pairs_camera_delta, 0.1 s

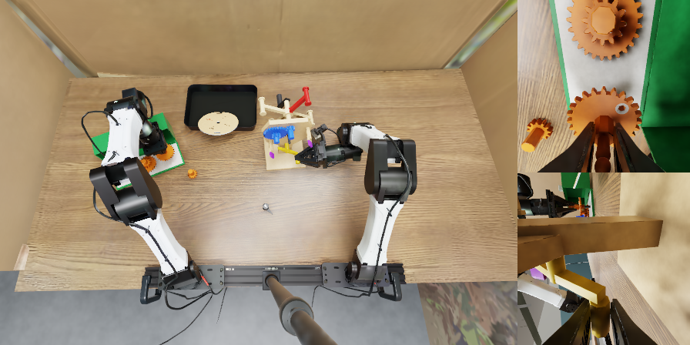R 133 -47 893, -97 15 20, 24 30 92, 15. L -329 -77 896, 2 34 94, -38 -87 32, 16. Camera 893, -1 -33 -94

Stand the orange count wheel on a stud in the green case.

R: position x=+0 y=+0 z=+0 grip=-15 | L: position x=+1 y=+5 z=+9 rotation rx=-1.5 ry=+0.4 rz=-0.1 grip=-15
